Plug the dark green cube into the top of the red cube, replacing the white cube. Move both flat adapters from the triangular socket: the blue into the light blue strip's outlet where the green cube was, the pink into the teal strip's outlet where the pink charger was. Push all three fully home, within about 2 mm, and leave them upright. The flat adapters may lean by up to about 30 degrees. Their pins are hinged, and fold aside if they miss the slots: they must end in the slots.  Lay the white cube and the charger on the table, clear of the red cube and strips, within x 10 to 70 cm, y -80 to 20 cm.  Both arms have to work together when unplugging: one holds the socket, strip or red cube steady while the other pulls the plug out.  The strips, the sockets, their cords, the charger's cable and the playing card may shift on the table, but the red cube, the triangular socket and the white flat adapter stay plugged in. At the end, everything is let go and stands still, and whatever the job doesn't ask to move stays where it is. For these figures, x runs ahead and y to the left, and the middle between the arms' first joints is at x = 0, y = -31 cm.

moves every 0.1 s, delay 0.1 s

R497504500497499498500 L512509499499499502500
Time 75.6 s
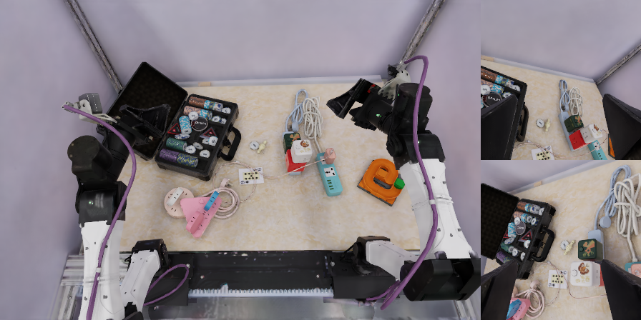C560 R564662382464533587581558511088 L446640365526489596579445472088

R494509500493499495500 L524518497498498505500
R492511500491498493500 L530525496497497507500
R489509499491497491500 L527530498496494509500
R490505498492497490500 L519532502496489510500
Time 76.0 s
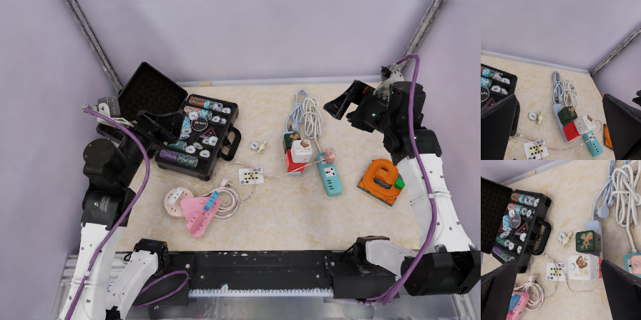C560 R562667383464541584582557507088 L457644363532491594578446468088

R492504498493498490500 L516531504497487510500
R492506498493498490500 L518531503497488510500
R493508498492498490500 L517529505498487510500
R493507498492497490500 L517525506499487509500
